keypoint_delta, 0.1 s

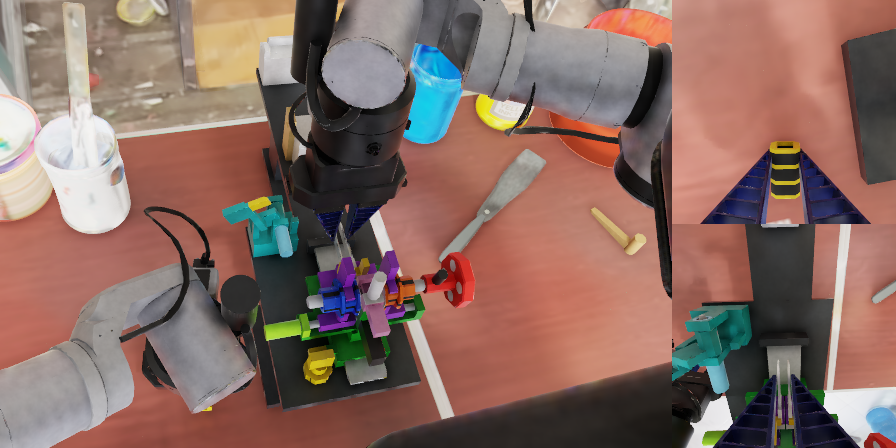R 93 645 408, 0 100 0, 97 0 25, 16. L -57 836 295, -1 97 25, 100 0 3, 27. Camera 856, 11 83 54, 99 -14 0

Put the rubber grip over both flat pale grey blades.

R500500500489500497510500502 L487475501473500500528500502
